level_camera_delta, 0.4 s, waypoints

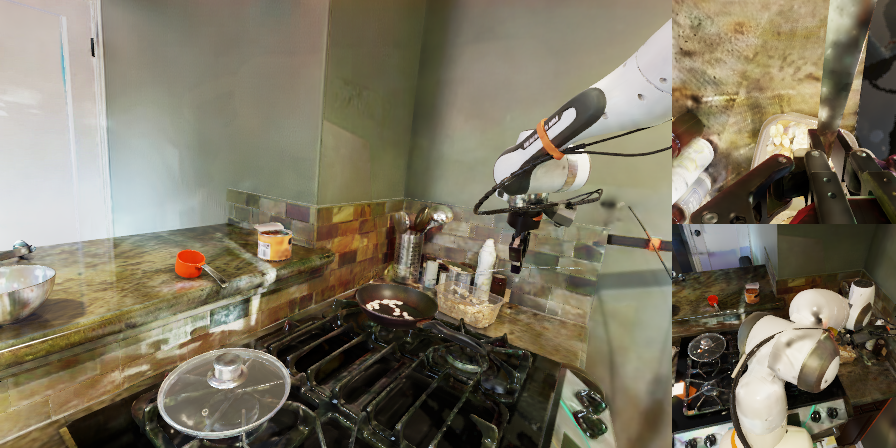R 488 243 835, 11 99 13, -61 17 -77, 13. Camera 425, 1 19 98, 100 -8 0

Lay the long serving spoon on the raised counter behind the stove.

R370439473504483504487
